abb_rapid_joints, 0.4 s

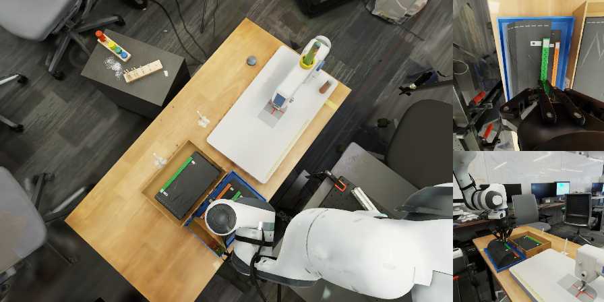R joints 32 24 0 -135 0 158 123, 430 273 92, 0 1 -100, 100 -2 0, 12. Camera 454 226 1007, 12 -14 -98, -76 -65 0
MoveAbsJ [32.1,23.5,0.2,-134.7,0.1,157.9,123.2], vmax, fine, tool0;
g_MoveTo 12.0;

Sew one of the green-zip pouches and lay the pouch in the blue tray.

MoveAbsJ [30.8,31.6,-0.2,-127.8,-0.2,158.9,121.1], vmax, fine, tool0;
g_MoveTo 0.0;
